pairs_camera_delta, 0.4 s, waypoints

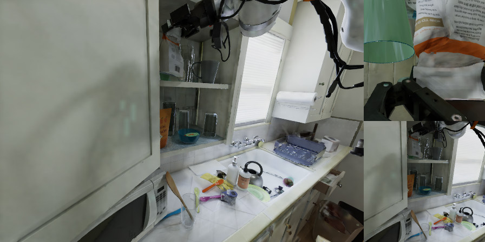R -49 -317 456, -90 20 39, -33 27 -90, 80. Camera 646, 5 -96 -27

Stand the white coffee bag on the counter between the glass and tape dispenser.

position x=+97 y=+21 z=-67 rotation rx=-0.3 ry=+6.8 rz=+2.1 grip=-40
